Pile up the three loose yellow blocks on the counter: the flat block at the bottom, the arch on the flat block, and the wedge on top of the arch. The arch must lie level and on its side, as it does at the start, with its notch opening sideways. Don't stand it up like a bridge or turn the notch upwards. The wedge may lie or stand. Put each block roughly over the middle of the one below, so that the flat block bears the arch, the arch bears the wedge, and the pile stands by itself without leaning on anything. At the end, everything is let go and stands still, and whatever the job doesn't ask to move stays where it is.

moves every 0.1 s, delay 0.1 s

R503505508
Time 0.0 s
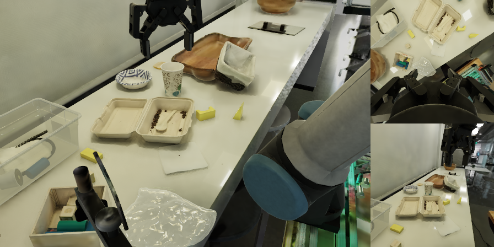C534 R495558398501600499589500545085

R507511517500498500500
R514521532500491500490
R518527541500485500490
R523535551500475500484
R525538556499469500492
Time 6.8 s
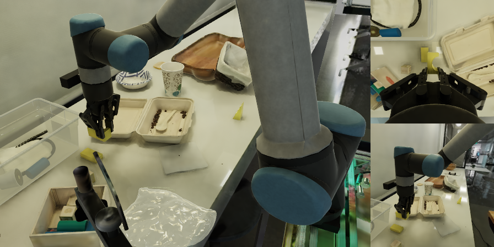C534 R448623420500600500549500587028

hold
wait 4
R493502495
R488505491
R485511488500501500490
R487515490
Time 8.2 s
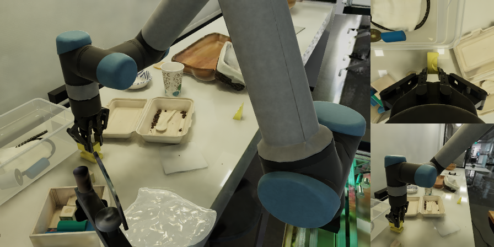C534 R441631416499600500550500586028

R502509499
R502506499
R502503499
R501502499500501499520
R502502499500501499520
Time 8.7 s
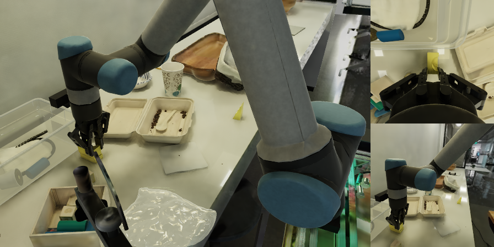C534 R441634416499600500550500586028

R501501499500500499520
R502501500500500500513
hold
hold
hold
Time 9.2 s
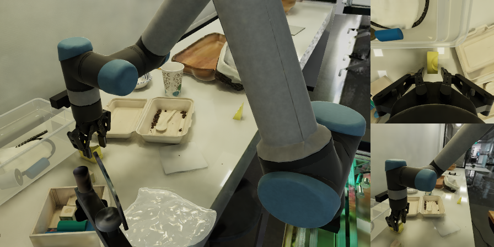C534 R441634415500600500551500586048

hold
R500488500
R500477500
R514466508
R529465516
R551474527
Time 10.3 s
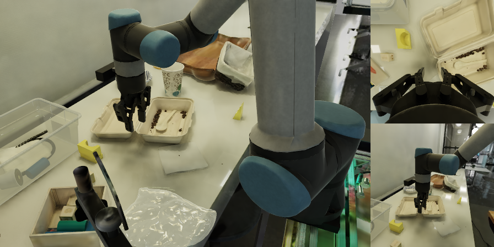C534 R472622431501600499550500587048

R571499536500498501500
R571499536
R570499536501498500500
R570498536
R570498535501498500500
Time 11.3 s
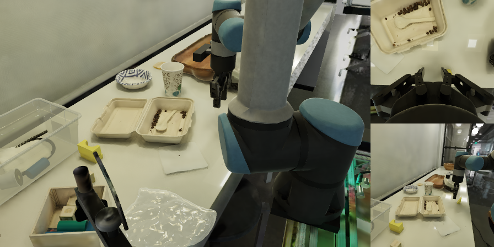C534 R538621464500600500545500589048

R542500521
R533500517
R516500508
R508501504
hold
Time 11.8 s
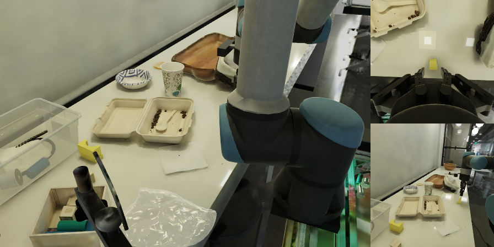C534 R550621470500600499544500590048

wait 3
R501508500500498500500
R502515501500496500500
R501520501500496500500
R501519500
R500516499
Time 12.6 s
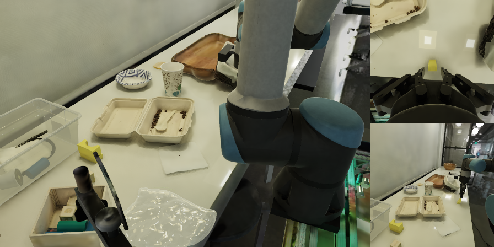C534 R551626471500600500541500591048

R500513499
R500507499
R500503499
R500500499500500500460
R499499500500500500460
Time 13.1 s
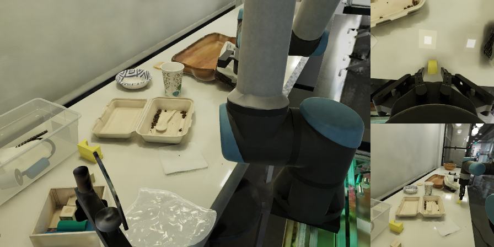C534 R551630471500600500541500591046

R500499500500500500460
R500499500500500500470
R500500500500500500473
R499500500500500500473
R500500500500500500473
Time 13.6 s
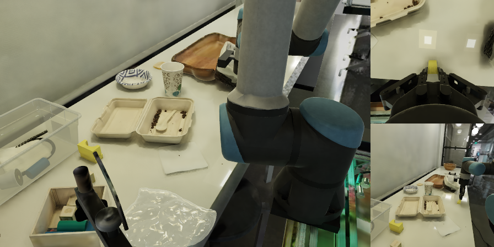C534 R551630471500600499541501591027

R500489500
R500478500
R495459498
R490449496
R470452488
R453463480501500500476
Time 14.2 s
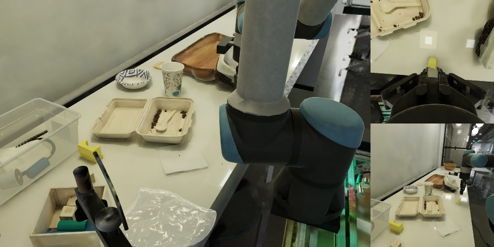C534 R549616469500600499541501591020

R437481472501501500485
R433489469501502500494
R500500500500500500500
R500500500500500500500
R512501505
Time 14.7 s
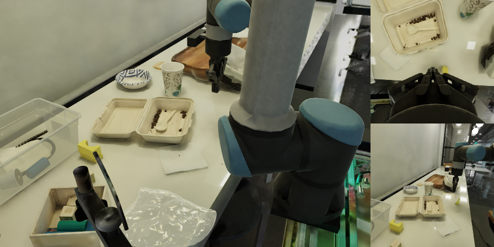C534 R532610461500600499542501591001

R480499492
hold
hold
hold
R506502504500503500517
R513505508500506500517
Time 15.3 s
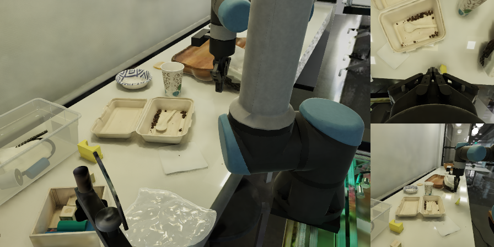C534 R531610461500600499542501591002

R525511514500515500540
R532516517500521500535
R533522518500525500532
R529524516500524500520
R519524510500518500509
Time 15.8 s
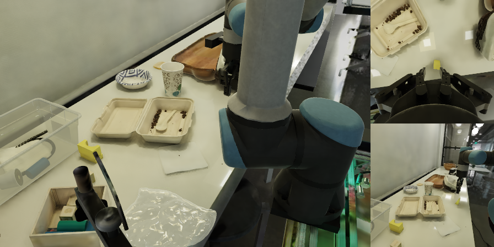C534 R542615467500600500564500577046

R511523505500512500500
R503515500500504500500
R501508499
hold
hold
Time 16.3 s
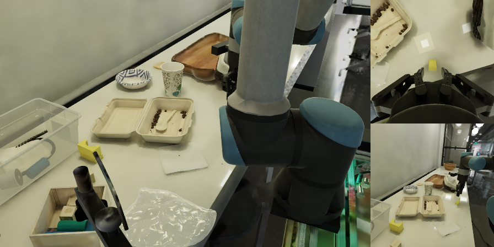C534 R546622469500600500574500568050

hold
R500509500
R500517500500501500500
R500525500
R500526500
R500524500
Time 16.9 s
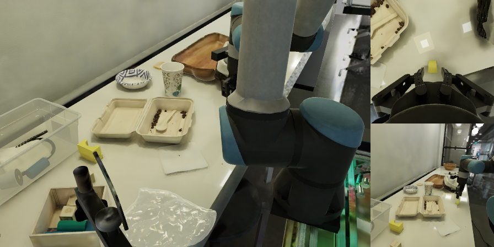C534 R546628469500600500574500567050

R500521500
R500516499
R500512499
R500506499500501500494
R500503500500501500494
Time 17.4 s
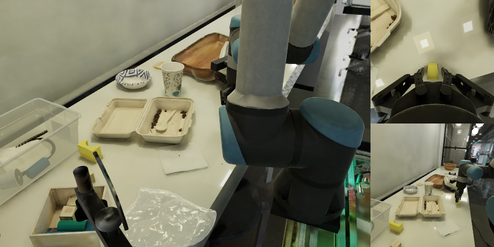C534 R546636469500600500574500567049

R500501500500501500460
R500500500500500500460
R500500500500500500460
R500500500500500500472
R500500500500500500473
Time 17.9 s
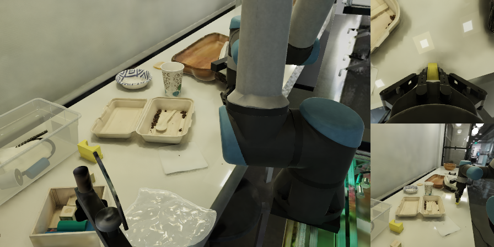C534 R546636469500600500575500566027

R500500500500500500473
R500490500
R500479500
R496461498
R492450497
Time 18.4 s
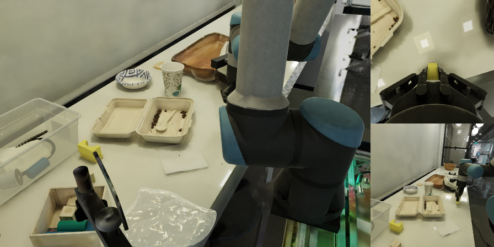C534 R546632469500600500575500566027

R473451489500499500490
R457460482500498500490
R440477474501495500490
R435487471501494500490
R431495469501493500490
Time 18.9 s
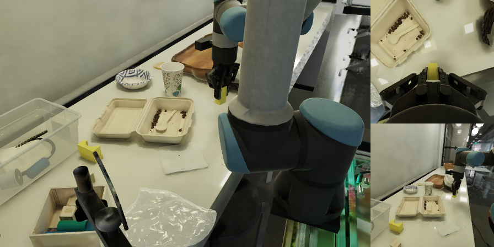C534 R530616461500600499573500569027

R431497469500494500490
R431498469501494500490
R432499469500494500490
R431499468500493500490
R431499469500493500490
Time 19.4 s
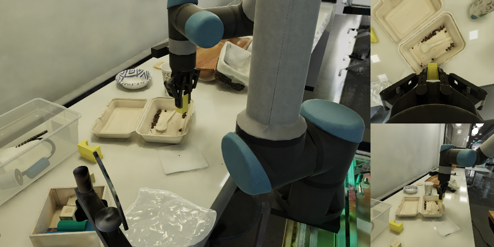C534 R499615447500600500566500575027

R431499468500493500490
R431499468500494500490
R431499468500494500490
R431499468500494500490
R432499468500493500490
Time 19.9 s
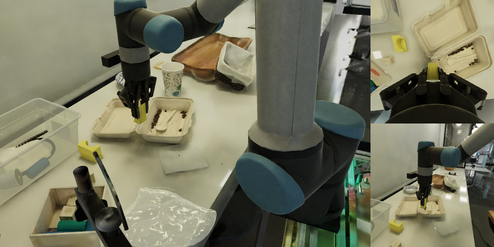C534 R469615433500600500558500582027

R432500468500493500490
R440500471500495500490
R446500474500497500490
R460499481
R468500485
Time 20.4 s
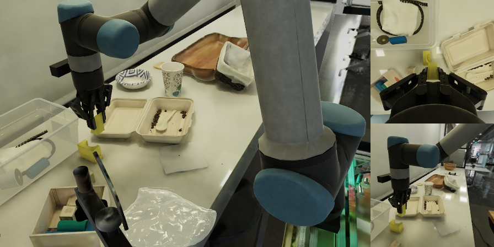C534 R442615420500600500551500586027

R484500492
R492500496
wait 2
R499506499
R499513499
R500518499
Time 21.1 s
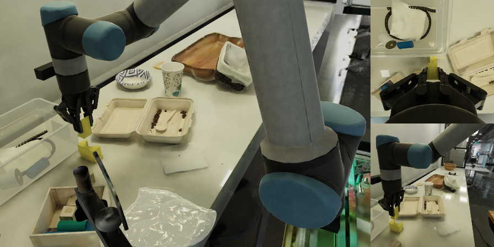C534 R436617417500600500551500586027

R500519499
R500516499
R500514499
R500510499
R500509499
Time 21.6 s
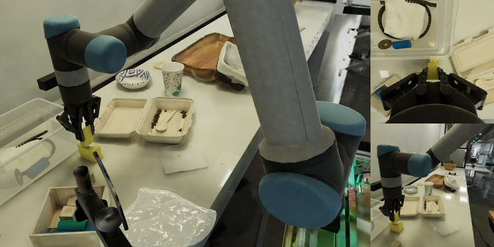C534 R436623417500600500551500586027

R500506499
R501503499
hold
hold
hold
R500501499500500500523
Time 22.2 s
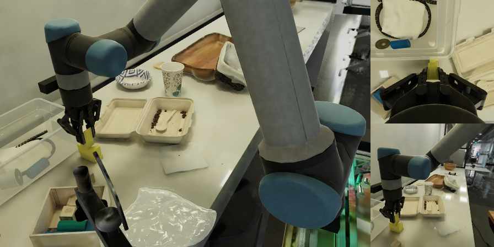C534 R436624417500600500551500586027

R500500499500500500523
R500500500500500500523
R500499500500500500515
R500488500
R500478500
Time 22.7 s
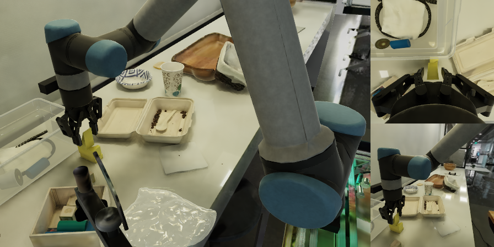C534 R436624417500600500551500586050

R499461500
R499452501
R498453501
R499461501
R498478501
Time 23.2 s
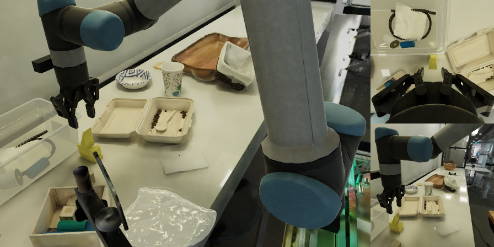C534 R436609417501600500551500586050

R499488501
R498496501
R499496501
R499496501
R499497501
R499498501
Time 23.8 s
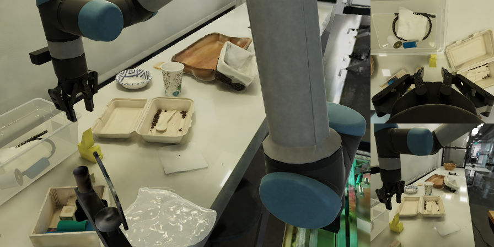C534 R436605417501600500551500586050

hold
hold
hold
hold
hold
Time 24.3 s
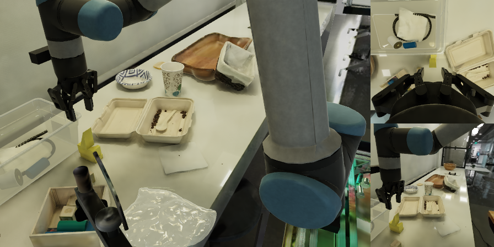C534 R436605417500600500551500586050

hold
hold
hold
hold
hold
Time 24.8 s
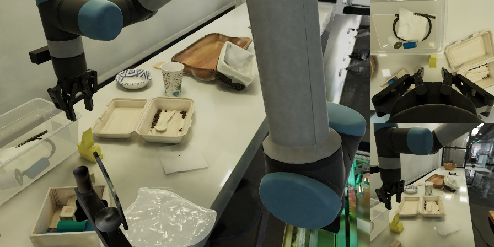C534 R436605417500600500551500586050

hold
hold
hold
hold
hold
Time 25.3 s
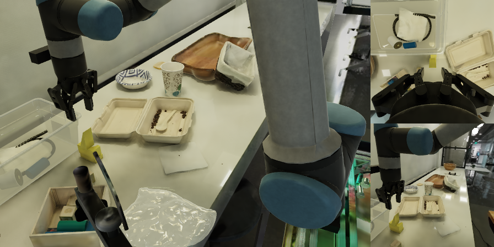C534 R436605417500600500551500586050

done
